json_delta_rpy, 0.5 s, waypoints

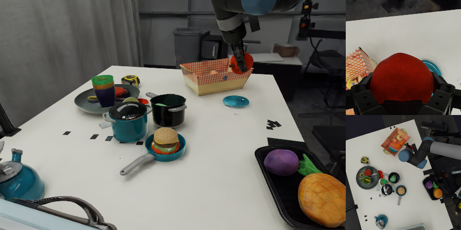R 434 -439 168, -35 -36 -87, -8 93 -35, 72. Camera 507 404 403, 19 -85 -49, -98 -21 -1

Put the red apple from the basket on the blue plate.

{"arm": {"position": {"x": -0.3, "y": -0.3, "z": -59.0}, "rotation": {"roll": 0.2, "pitch": 0.1, "yaw": 0.1}, "grip": 0.38}}
